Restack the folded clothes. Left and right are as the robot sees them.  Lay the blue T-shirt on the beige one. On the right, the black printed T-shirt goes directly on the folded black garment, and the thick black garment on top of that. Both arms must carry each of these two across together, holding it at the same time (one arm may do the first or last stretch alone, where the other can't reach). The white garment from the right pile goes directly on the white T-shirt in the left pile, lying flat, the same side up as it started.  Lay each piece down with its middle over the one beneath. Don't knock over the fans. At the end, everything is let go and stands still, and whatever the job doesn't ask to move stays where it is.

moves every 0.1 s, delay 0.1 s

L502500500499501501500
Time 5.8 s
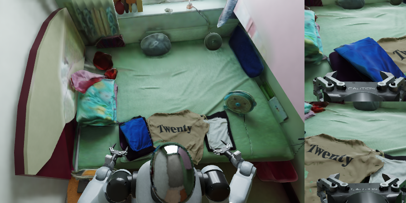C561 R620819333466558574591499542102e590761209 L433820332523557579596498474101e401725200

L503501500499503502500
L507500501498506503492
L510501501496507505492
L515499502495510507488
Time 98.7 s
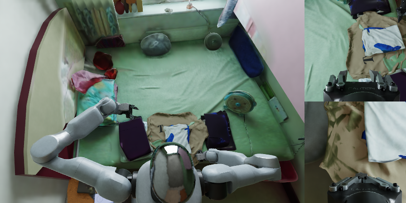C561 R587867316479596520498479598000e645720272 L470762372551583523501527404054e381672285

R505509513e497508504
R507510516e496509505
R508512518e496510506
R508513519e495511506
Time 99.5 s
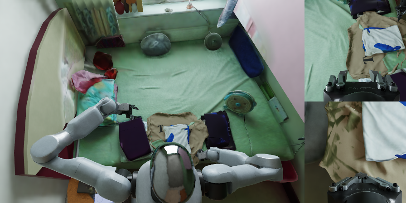C561 R588865318477596518497481598000e646718272 L470762372551583523501527404054e381672285

R500500500500500500500
R500500500
R501495498
R498496498
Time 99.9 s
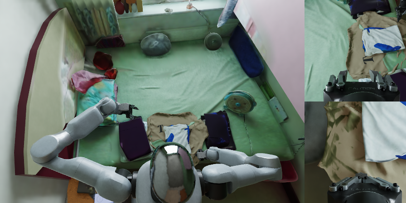C561 R587865317477596518497481598000e645719272 L470762372551583523501527404054e381672285

hold
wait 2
R500496500
R501492501
R508487505
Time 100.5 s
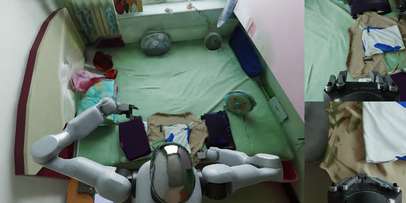C561 R587863317477596518497481598000e646717272 L470762372551583523501527404054e381672285

R513484509502501500500
R522486515
R527489517
R523493516
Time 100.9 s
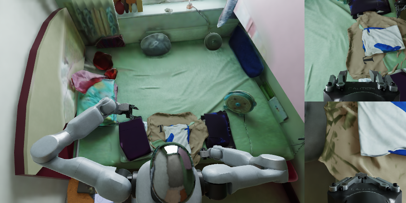C561 R593858320477595519498480598000e648713270 L470762372551583523501527404054e381672285

R522498515
R521501513
R524502516
R519502513
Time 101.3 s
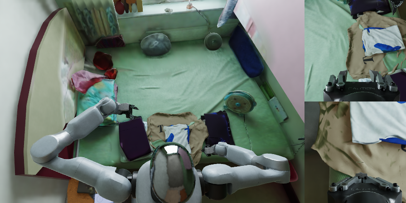C561 R602857325477595519498480598000e648711269 L470762372551583523501527404054e381672285

R510501508
R507501506
R507502506
R509503508
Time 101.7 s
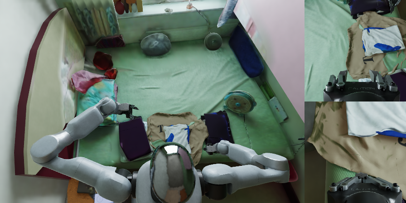C561 R606858328477596519498480598000e648711270 L470762372551583523501527404054e381672285

R507502507
R505502506
R505501505
R504503505
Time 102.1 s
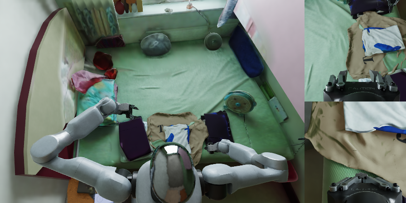C561 R609859330478596519498480598000e647712271 L470762372551583523501527404054e381672285

R503504505
R501503503
R502501502
hold
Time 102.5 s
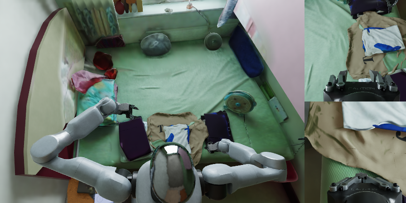C561 R609860331478596519498480598000e647713272 L470762372551583523501527404054e381672285

hold
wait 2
R500502502
R500504503501500499500
R500504503
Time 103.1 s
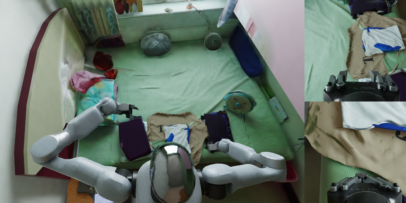C561 R610861332478595520498479598000e647714272 L470762372551583523501527404054e381672285

R501505502
R502506502
R502506502
R501505502
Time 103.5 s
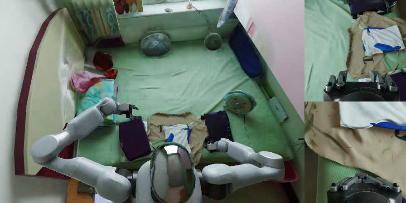C561 R609862334478595520498479598000e646715273 L470762372551583523501527404054e381672285

R501506502
R501505502
R501503503
R502501504
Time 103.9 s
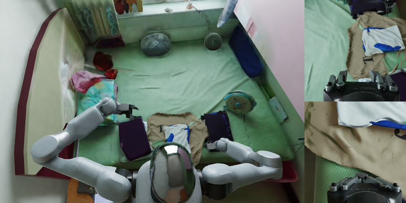C561 R610864335478595520498479598000e646717274 L470762372551583523501527404054e381672285

R501500505
R501500507
R500500508
R501500507
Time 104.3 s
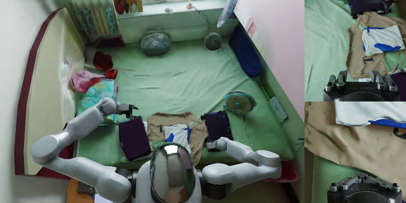C561 R610865337478596520498479598000e645718275 L470762372551583523501527404054e381672285

R501499507
R501499507
R500499508
R501500507
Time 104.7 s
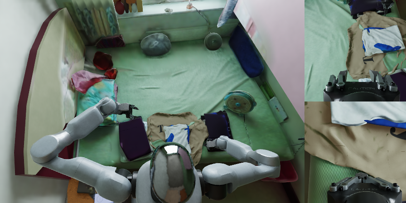C561 R610865339478596520498479598000e645719276 L470762372551583523501527404054e381672285

R501500507
R501500507
R501499507
R501499507
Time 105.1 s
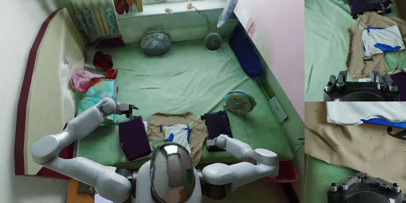C561 R610865341478596520498479598000e644720277 L470762372551583523501527404054e381672285

R501500507
R500500507
R501500507
R501499507
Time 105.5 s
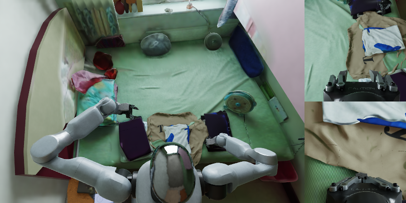C561 R610865344478596520498479598000e644720278 L470762372551583523501527404054e381672285

R501499507
R501499507
R500500507
R501500507
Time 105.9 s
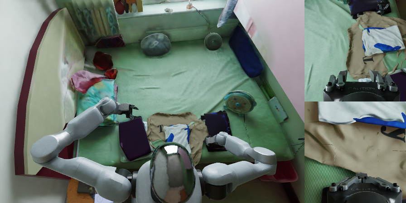C561 R610865347478596520498479598000e643721279 L470762372551583523501527404054e381672285

R501500507
R501499507
R500499504
hold
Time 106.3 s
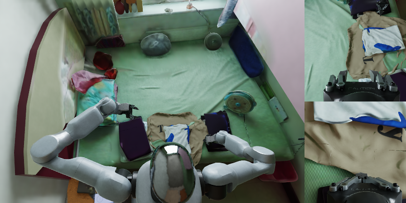C561 R610865349478596520498479598000e642722280 L470762372551583523501527404054e381672285

hold
hold
R501500503
R501501506500501499500
R501501506
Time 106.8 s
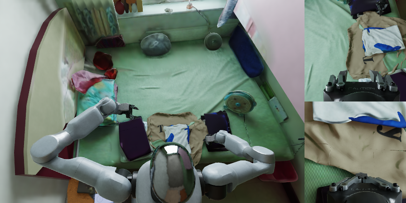C561 R610865350479596520498479598000e642722281 L470762372551583523501527404054e381672285

R501501506
R503501506
R503500507
R504500507
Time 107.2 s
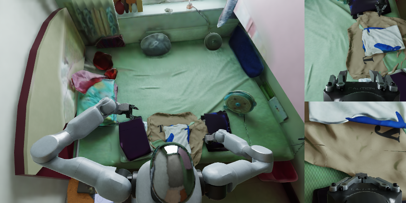C561 R610865351479596520498479598000e641723282 L470762372551583523501527404054e381672285

R504500508
R504499508
R504499508
R503499509
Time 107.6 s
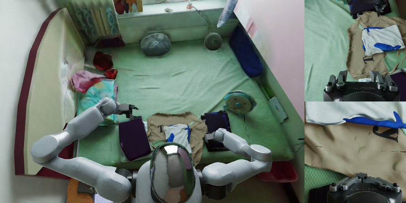C561 R610865353479596520498480598000e641724283 L470762372551583523501527404054e381672285

R503499509
R502499509
R502499509
R501499509
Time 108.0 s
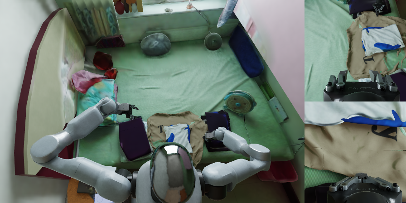C561 R611866356479596520498480598000e640725284 L470762372551583523501527404054e381672285

R501498509
R501498509
R501499509
R501499509
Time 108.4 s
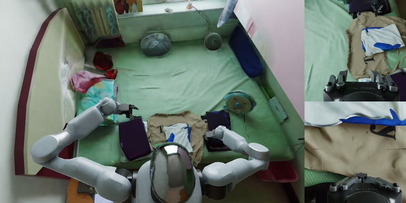C561 R611865358479596520498480598000e639726286 L470762372551583523501527404054e381672285

R501499509
R501499509
R501499509
R500499509
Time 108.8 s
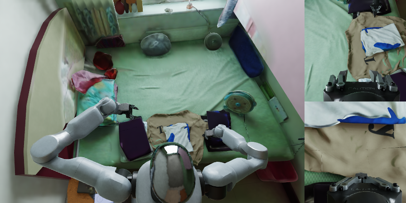C561 R611865361479596520498480598000e638726287 L470762372551583523501527404054e381672285

R500499509
R500499509
R501499509
R501498508
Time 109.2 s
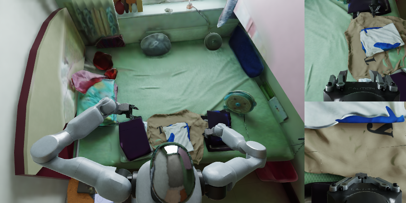C561 R611865364479596520498480598000e637727289 L470762372551583523501527404054e381672285

R501499506
R500499503
R500499502
R500499502
